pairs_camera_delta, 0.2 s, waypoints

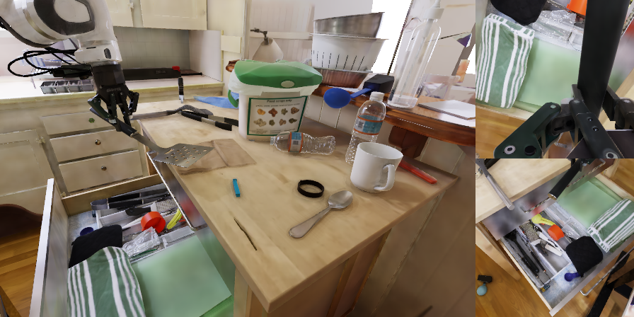R -330 -93 674, 11 93 36, 61 -35 72, 27. Camera 310, 4 -88 -47

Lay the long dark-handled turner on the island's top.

position x=+47 y=-16 z=-5 rotation rx=-0.4 ry=-2.2 rz=-2.3 grip=-27
